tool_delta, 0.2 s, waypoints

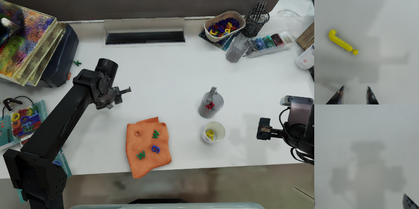R 361 588 163, 6 87 49, 99 0 -13, 88. L -172 705 291, -4 98 18, 95 -2 31, 22. Camera 755, 0 93 37, 100 0 0

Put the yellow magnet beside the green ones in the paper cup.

R500500500500500500499 L527482507504497486499
